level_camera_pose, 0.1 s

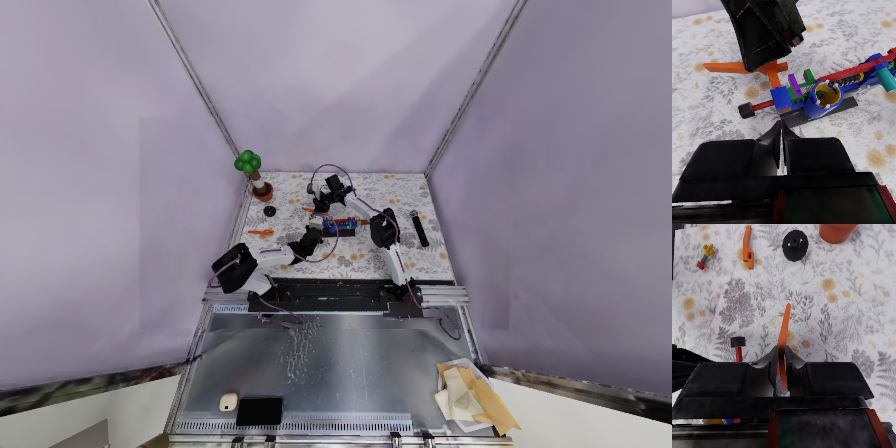R -108 861 584, -83 56 3, 8 7 99, 13. L -85 880 472, 20 39 90, 97 1 -23, 0. Camera 972, 0 87 50, 100 0 0
R473715396417556503508507599013 L479720368520539590597501477000

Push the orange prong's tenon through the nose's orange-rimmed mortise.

R473715396417556502508508599000 L480716370521535591598499478000
